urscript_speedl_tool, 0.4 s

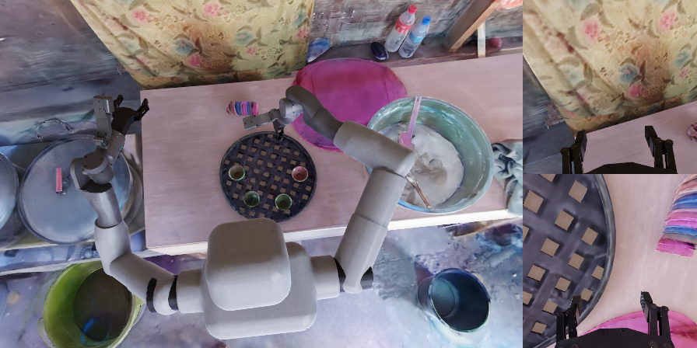R 33 1058 509, -21 96 19, -26 -24 94, 72. L -409 835 497, 14 25 96, 99 3 -15, 72. Camera 1135, -1 96 29, 100 1 0

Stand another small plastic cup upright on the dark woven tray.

speedl(in_tool([0.013, 0.120, 0.041, -0.13, 0.52, 0.23]), a=5) # right
rq_move(0) # right
speedl(in_tool([0.000, 0.000, 0.000, 0.00, 0.00, 0.00]), a=5) # left
rq_move(0) # left
